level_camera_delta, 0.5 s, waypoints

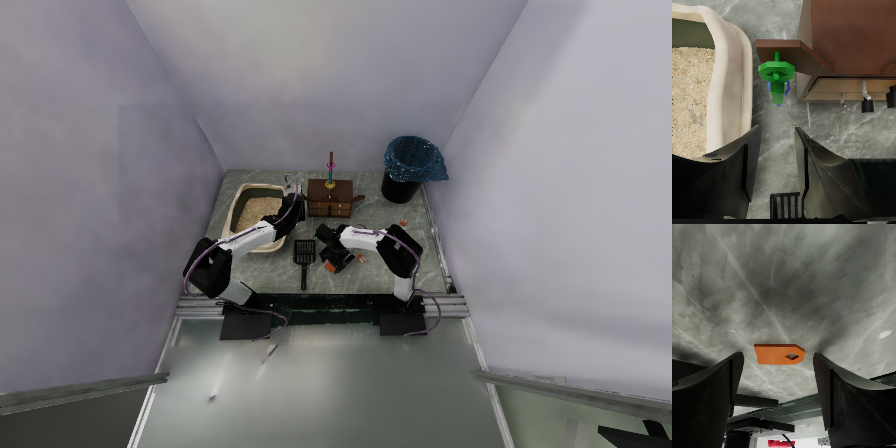R 19 944 335, 0 100 0, 73 1 -68, 72. L -137 809 538, 2 53 85, 100 -1 -2, 33. Camera 957, 4 86 50, 100 -4 0

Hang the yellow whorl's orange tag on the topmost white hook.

R503503498500499500463 L515488429507544474513
